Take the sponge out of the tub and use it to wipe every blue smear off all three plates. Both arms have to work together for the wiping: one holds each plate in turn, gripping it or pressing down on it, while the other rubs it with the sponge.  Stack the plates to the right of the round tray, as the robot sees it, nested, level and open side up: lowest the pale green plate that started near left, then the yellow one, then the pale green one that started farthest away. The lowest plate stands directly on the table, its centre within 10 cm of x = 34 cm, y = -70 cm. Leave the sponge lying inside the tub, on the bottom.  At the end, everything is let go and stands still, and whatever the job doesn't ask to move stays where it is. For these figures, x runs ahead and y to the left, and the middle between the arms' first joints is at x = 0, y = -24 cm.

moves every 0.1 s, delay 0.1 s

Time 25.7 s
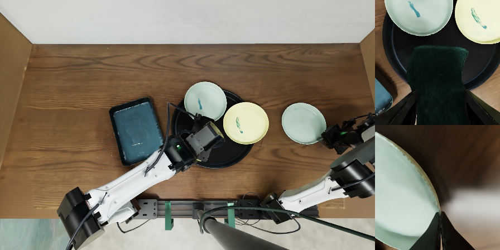C572 R635728314480595523560531426002 L509690304521590539592495461051

hold
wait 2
R500501500500500500527 L506503503500501500490
R500501500500500500527 L512506506501503499490
R502491497499500500517 L522511510503504497490
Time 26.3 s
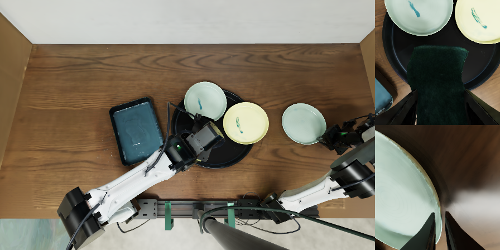C572 R635728314480595523559531426020 L509691304521590539592495461051

R504481495 L529513512504506496490
R505466494 L528517510503507497490
R510452497503499495500 L526520508502507498490
R513453502505498493500 L519517502501507499490
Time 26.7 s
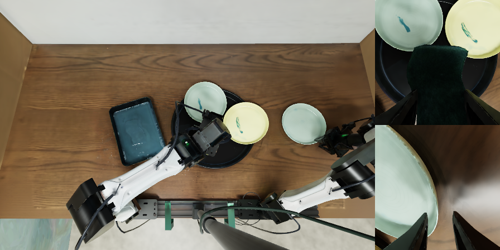C572 R632725309473595519556531423029 L519693311529585544590491458051

R499459508506494490500 L518517499501507500490
R483469510505490489500 L519518499501507499490
R467475509503487490500 L522519500501508499490
R459481509502485491500 L520521499500508500490
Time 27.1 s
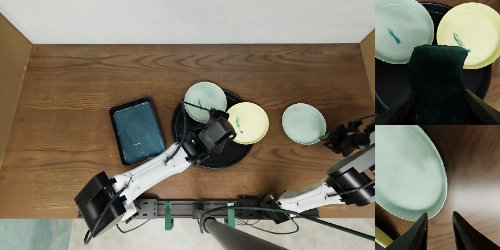C572 R629717310477595521560531426029 L524695314533582546589490455051

R460486508501486491500 L520521499500508500490
R461489507500488491500 L522520498500508499490
R475490505500491492500 L517516496499507500490
R475490505500492492500 L517515496499507499490
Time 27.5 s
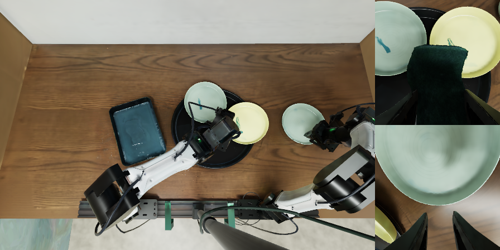C572 R615714313478596519572529436029 L530700316536581547587490451051

R471491505501492491500 L521513498500507498490
R462490506501490491500 L524514500501508497490
R474489505501493492500 L519513497500507499490
R475490505501494492500 L520510498501507498490
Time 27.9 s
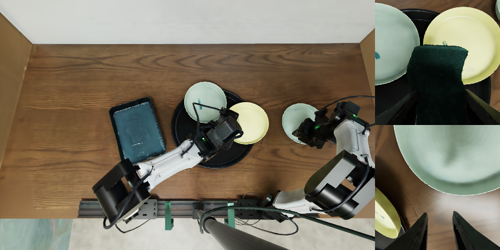C572 R602713315480597517580526446029 L535704318539579547585490448051

R472492505501494492500 L524509499501508497490
R465492506501492492500 L526510500502508497490
R475491505501494492500 L522508499501508498490
R480491504501496492500 L522503499501507497490
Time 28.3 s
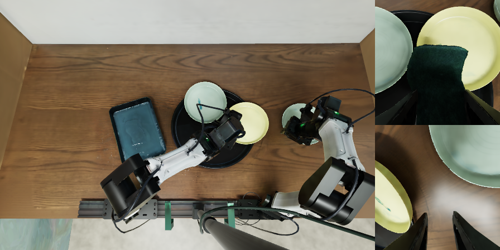C572 R592713316482597516585523452029 L538707320541578548583490446051

R484492504501497493500 L523499500501507496490
R484492504502496493500 L523498500502506495490
R487493504502497494500 L521499499501506496490
R490493503502497494500 L519499498501506497490
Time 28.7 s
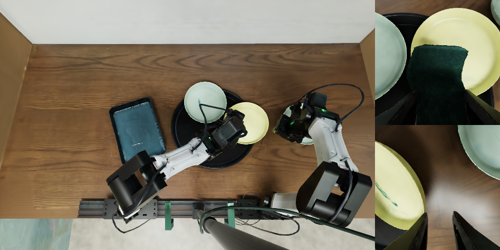C572 R585712317484598514588521457029 L541709321543576548582489444051

R492493503502498494500 L519499498501506497490
R494492503502498494500 L519497498501506497490
R494492503503498494500 L518497498501506497490
R495492503503498494500 L518497497501505496490
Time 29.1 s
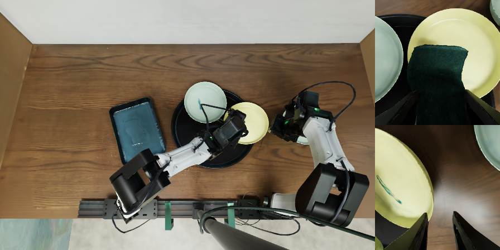C572 R581712317485598513589519459029 L543710322544576548581490443051

R494492503503498495500 L518497497501505496490
R497493503503499495500 L516497496500505497490
R500493503503499495500 L514497496500505498490
R502493502503500495500 L514496496500505497490
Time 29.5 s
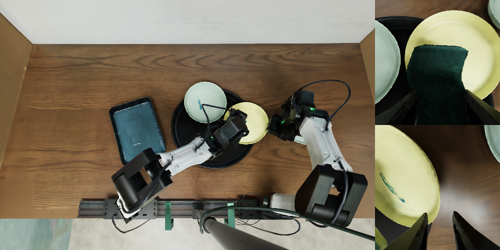C572 R579712317486598513590518461029 L544711322545575548581489442051

R502493502503500496500 L514496496500505497490
R502492502503499496500 L513496496500504497490
R502492502503499496500 L511497496500504498490
R502494502502499496500 L507498497
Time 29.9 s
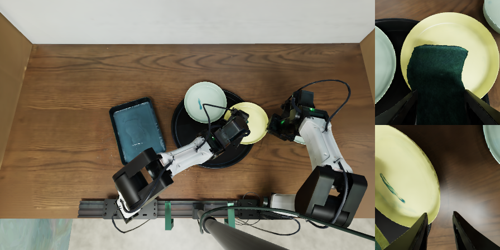C572 R579712318487598514590517461029 L546710322547575547579488440051

R502497501 L504499499
R502499501
R501499501
R500498501
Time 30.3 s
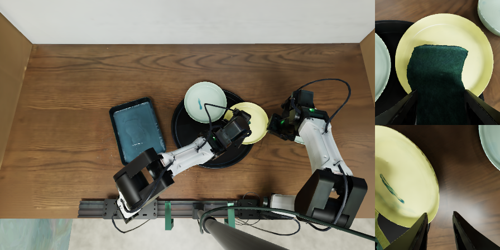C572 R579711318490598514591515461029 L548710321549574546578487438051

hold
R500498501
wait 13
R499506504
R499512506499501499500
R498518506
R498523502496501499500
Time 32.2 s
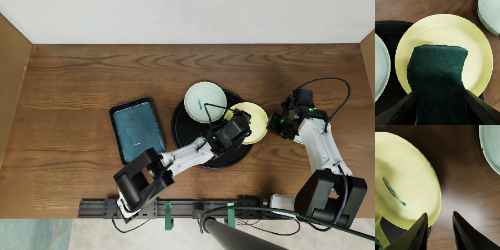C572 R579711320491598517591515462029 L548710321549574546578487438051

R499524498495501499500
R499522494495501499500
R499523492495501500500
R499524491494501500500
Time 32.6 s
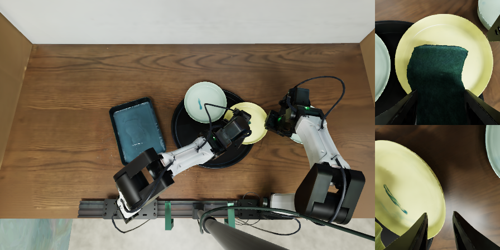C572 R579713323492598519591515462029 L548710321549574546578487438051

R499526490494501500500
R499526490494500500500
R498525489494500500500
R498522488493500500500
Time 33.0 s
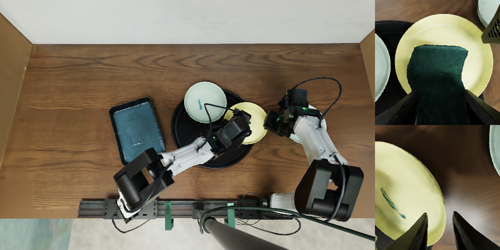C572 R579716323492598519591515462029 L548710321549574546578487438051

R499519488493500500500
R499517488494501500500
R499516489494501500500
R500516488494501500500
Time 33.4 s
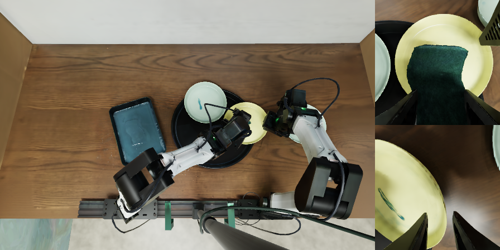C572 R578717323491598518591515462029 L548710321549574546578487438051

R500516488494500500500
R500513490496500500500
R500508495
R500503498
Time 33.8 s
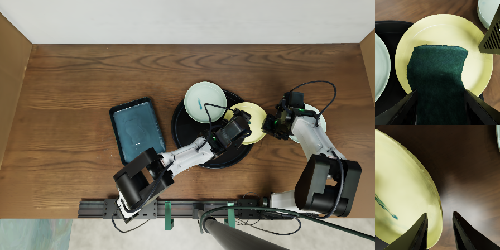C572 R578720321491599514591513461029 L548710321549574546578487438051

hold
hold
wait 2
R500500500500500500471 L506503507
R500500500500500500471 L512505513
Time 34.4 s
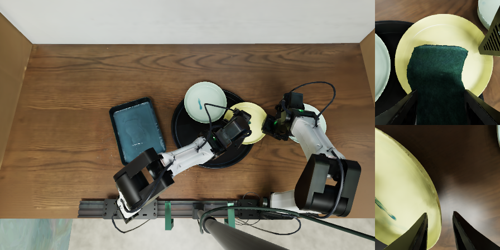C572 R578721320492599514591513461019 L548710322549574546578487438051

R500500500500500500492 L519510522499500499490
L522512527
L515510520
L511512519
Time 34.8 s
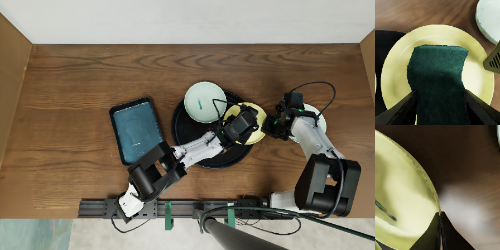C572 R578721320492599514591513461002 L556713327550573546577486438051

L511515518499500500490
L509520515
L504525509
L501524505
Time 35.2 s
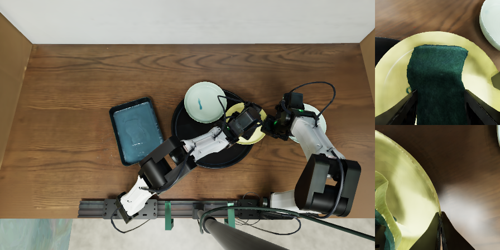C572 R578721320492599514591513461002 L561718332551573545577485438051

L502523504
L491517508498500499490
L479516511496500499490
L475518505495501500490
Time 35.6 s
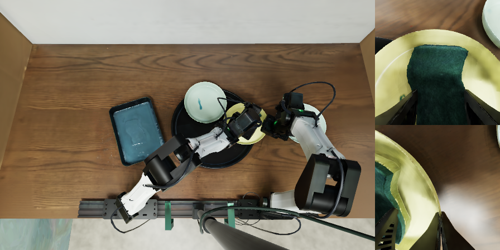C572 R578721320492599514591513460002 L563721334553571546576483438051

L473521496496501503490
L485518481497501506490
L495515472498500509490
L503512472499499510490
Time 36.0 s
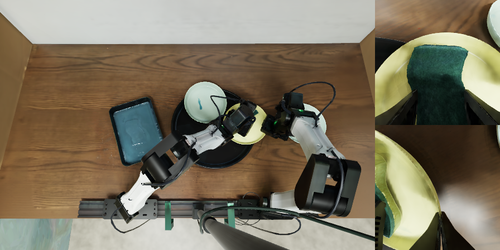C572 R578721320492599514591513460002 L560722336555570546576481438051

L512509471500499510490
L512508481499500506490
L509510492499500504490
L494514507497499502490
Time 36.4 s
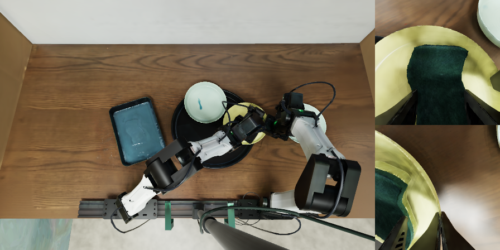C572 R578721320492599514591513460002 L564721330551572547577487437051

L485514515495499500490
L476516516494500498490
L468518518494500498490
L467522506494500501490
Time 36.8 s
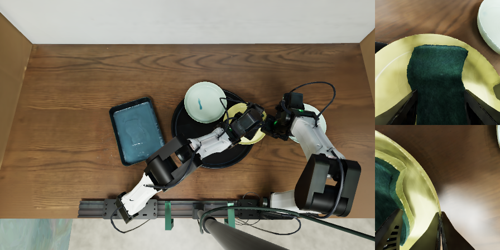C572 R578721320492599514591513460002 L564720334554570546576482438051

L472521492495501504490
L484518479497501507490
L494515472498501508490
L503512472500500509490
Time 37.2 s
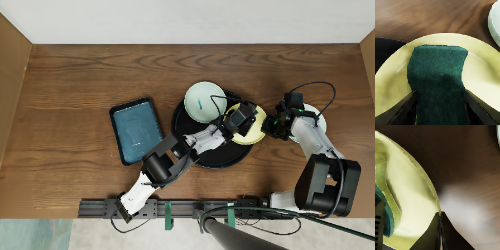C572 R578721320492599514591513461002 L560722336555570547577481439051

L511510470500500510490
L511509479499500508490
L509509490498500504490
L495513505496499502490
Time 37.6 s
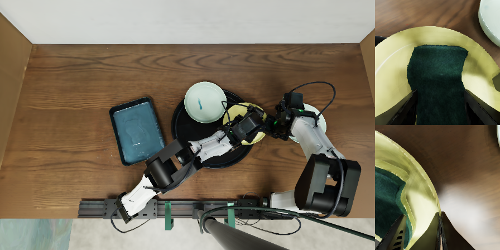C572 R578721320492599514591513461002 L565721330550572547577488437051

L484514515495499500490
L476516516494500499490
L468518518494500498490
L466506508495500502490
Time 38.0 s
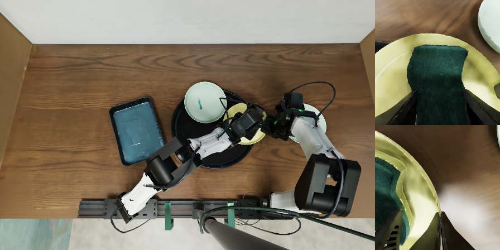C572 R578721320492599514591513461002 L564720334554570546576483438051

L469491496496501505490
L476485490498501506490
R500496501 L480470491
R500491501 L481458493
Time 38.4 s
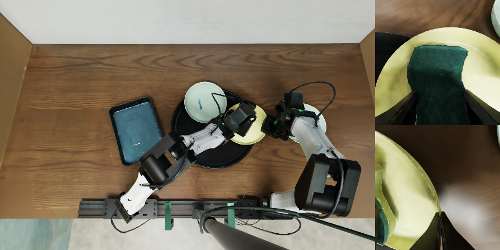C572 R578721320492599514591513461002 L557720335551574544577483439051

R500489501 L482459494
R501482504 L482456496
R502475507 L482458495
R502471510504501499499 L483457496
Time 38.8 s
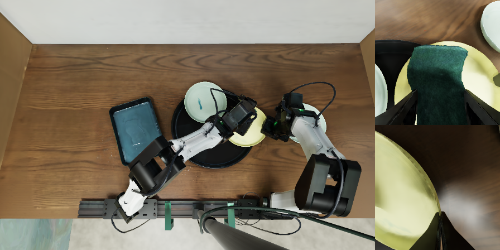C572 R578720318491599509591512461002 L554709333550575543577484438051

R502473513506501499499 L488461500
R502474514507501499499 L491461502503500498490
R502475512507501499499 L491463502503500498490
R502475511507501499499 L491464501503500498490
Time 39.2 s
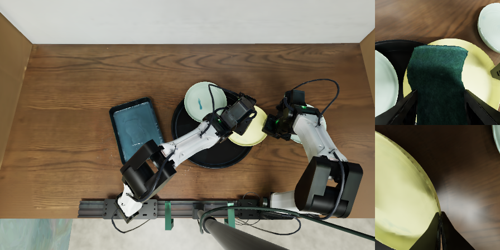C572 R578717318491599508591512461002 L551703331549576542577485439051

R502476512507501499499 L492464502503500497490
R502477512506501499499 L493466503503499497490
R502479511506501499499 L493469503503499497490
R502479511506501499499 L492471502503499497490
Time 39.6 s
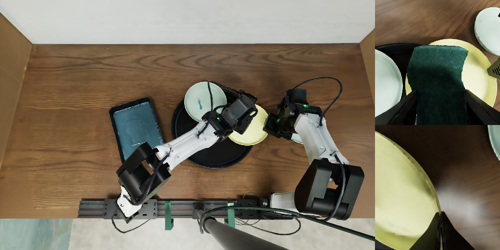C572 R578714318491599509591512461002 L550697331549576542577485438051

R501480510506501499499 L492472502503500498490
R501479511506501499499 L492471502503500498490
R501479511506501499499 L492473502503499497490
R501481511507501499499 L493476503503499497490
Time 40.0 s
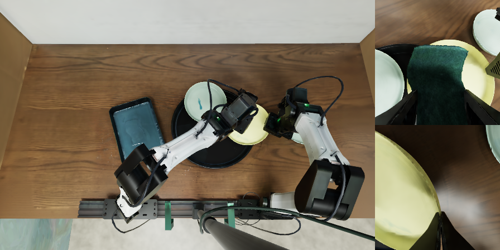C572 R578713318491599508591511461002 L550695330549576543577485438051

R501482510507501499499 L493478503502499498490
R501483509506501500499 L493481503
R501484508505501500499 L494482503502499498490
R501485508505501500499 L493483503502499498490
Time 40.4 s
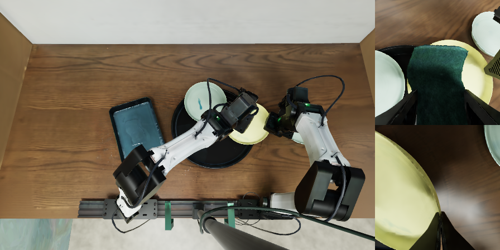C572 R578712318491599509591511461002 L549693330549576543577485438051

R501487508505501500499 L494485502
R501491505504501500499 L496490501
R500496503 L499496500
hold
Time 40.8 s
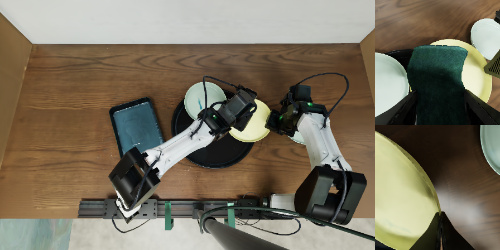C572 R578709320492599513591512461002 L548688331550574545577484439051

hold
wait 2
R513500499500504502499
R527500497500507503499
R538501495500509504499
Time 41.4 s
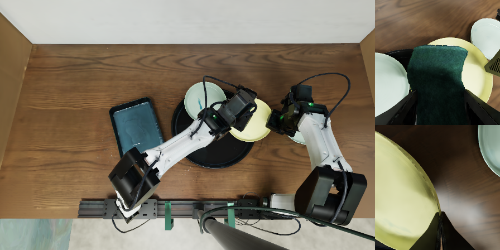C572 R580708320492599514590513459002 L548688331550574545577485439051

R539502493500508505499
R538505493499506507499
R522507495499502506499
R522507495499502506499
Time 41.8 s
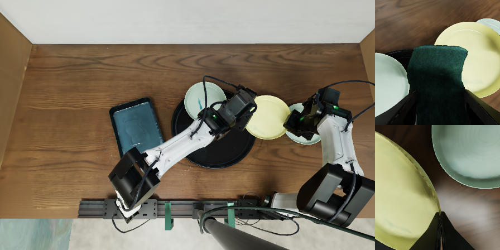C572 R595707319492598517583516447002 L548688331550574545577485439051

R527506495500504507499
R536506494500506508499
R524507495499503507499
R522507496500502507499
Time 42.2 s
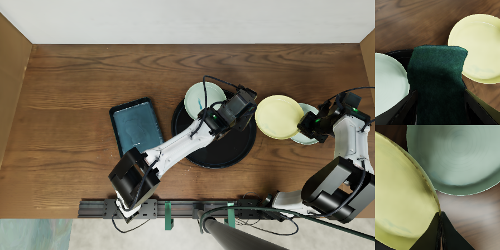C572 R607707317490598518577520439002 L548688331550574545577485439051

R526506497500504507499
R534506495501506508499
R523507496500504506499
R523507496501504507499
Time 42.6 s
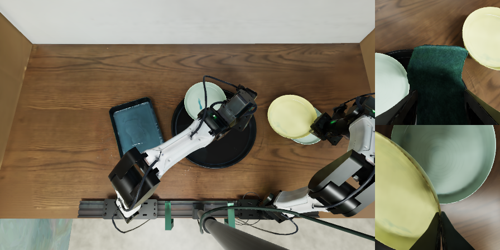C572 R618707316488597520571523433002 L548688331550574545577485439051

R526507496501505508499
R535508495501507509499
R524508496501504507499
R519517498501503507499
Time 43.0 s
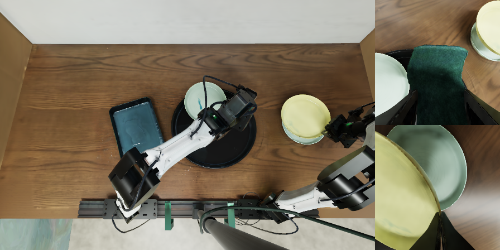C572 R630707314486596522563526427002 L548688331550574545577485439051

R517524498501503507499
R513524498501502507499
R507527498500501505499
R502526502501499503499
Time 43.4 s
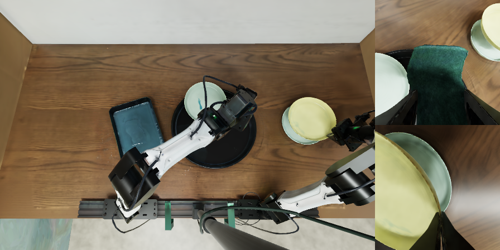C572 R635712313483596522559528424002 L548688331550574545577485439051

R497527502501498504499
R492526497500498506499
R489527495499498507499
R488527494498498507499
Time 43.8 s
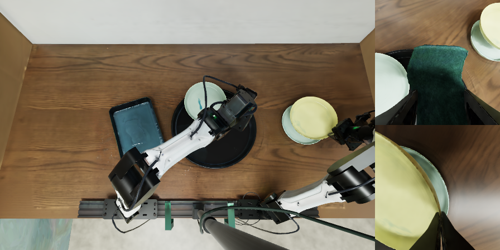C572 R638715315485596525560529425002 L548688331550574545577485439051

R488528494498498506499
R488528493498498507499
R488527493498498507499
R488527493498498506499
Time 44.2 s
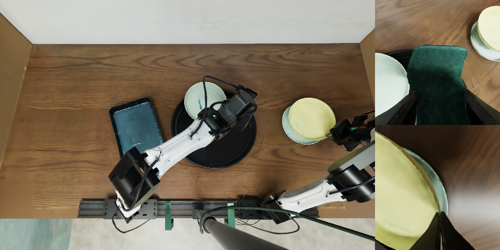C572 R638718315485596525560529425002 L548688331550574545577485439051

R488526494498499506499
R487523493498499507499
R487520493498499507499
R488518493498499506499
